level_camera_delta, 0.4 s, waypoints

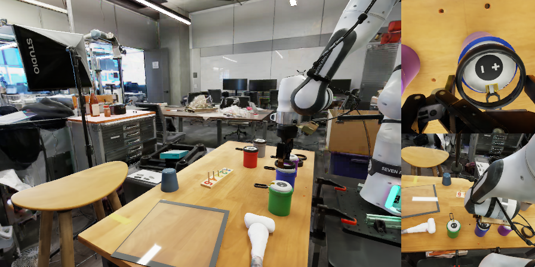R 336 315 782, -1 100 0, -60 -1 -80, 79. Camera 426, 0 23 97, 100 1 0

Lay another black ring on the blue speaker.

R505502495501503500461
